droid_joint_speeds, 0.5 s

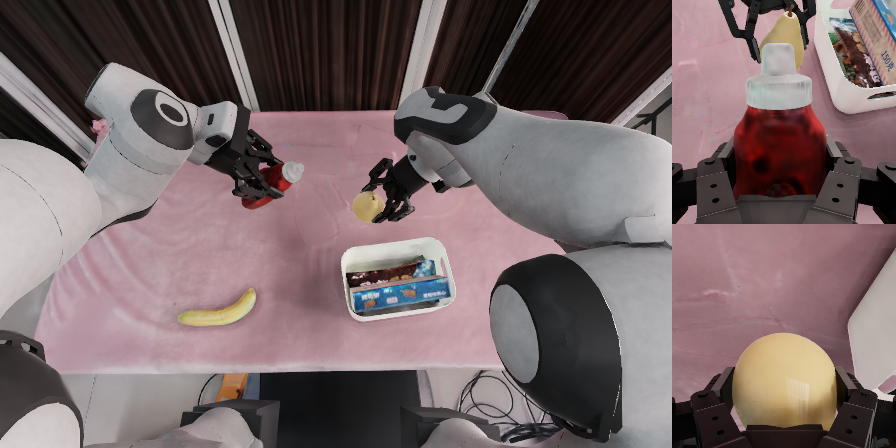R joints 9 21 -2 -120 46 119 0, 510 -61 128, -23 60 -77, -94 -35 1, 64. L joints 6 0 -3 -131 -47 119 75, 503 139 246, 0 -64 -77, -100 0 1, 53. Camera 140 -3 874, 39 3 -92, 4 -100 -1

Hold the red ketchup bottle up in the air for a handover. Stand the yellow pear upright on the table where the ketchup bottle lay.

[0.16, 0.57, 0.17, 0.45, 0.13, 0.27, 0.10, 0.71, 0.00, -0.01, 0.00, -0.01, 0.01, 0.02, -0.01, 0.84]
